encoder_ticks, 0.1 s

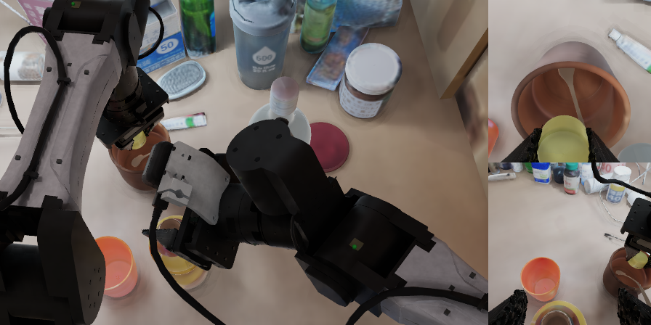R joints 42 79 63 -19 -20 -15, 265 92 252, 34 78 -53, 92 -39 2, 65. L joints -13 127 120 -83 -1 -50, 419 141 124, -1 3 -100, 60 -80 -3, 30. Camera 60 30 828, 39 -5 -92, -12 -99 0
2531,2942,2767,1835,1818,1881,65,1902,3495,3414,1101,2035,1476,30

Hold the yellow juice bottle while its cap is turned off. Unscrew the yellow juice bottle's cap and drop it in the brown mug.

2548,2999,2782,1751,1860,1873,54,1906,3497,3400,1114,2048,1478,0
